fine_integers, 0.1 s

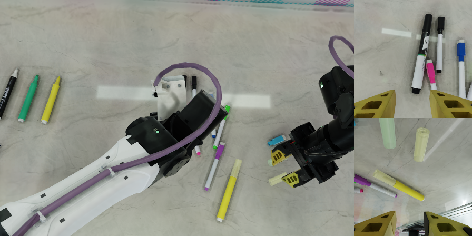R 297 -198 97, -21 42 -88, -87 -50 -3, 26. L 395 18 89, 58 4 -81, 14 -99 5, 32. Camera 149 3 755, 35 1 -94, 4 -100 0
29702,-19822,9748,-24355,14006,5889,2581,39492,1830,8888,29716,2293,9648,3187

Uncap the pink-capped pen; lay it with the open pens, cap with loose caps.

29803,-19905,9549,-24353,14052,5871,2610,37720,-282,7865,30454,3652,9972,3242
